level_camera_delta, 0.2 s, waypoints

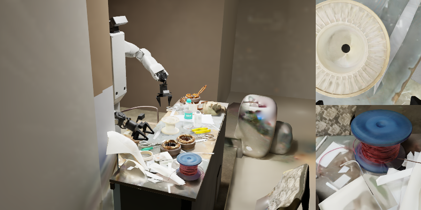R -49 744 1509, 87 37 -33, -36 2 -93, 89. L 50 730 1999, 6 93 -36, -98 0 -18, 65. Camera 928, 0 34 94, 100 0 0

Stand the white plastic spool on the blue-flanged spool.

L498512496495500499499
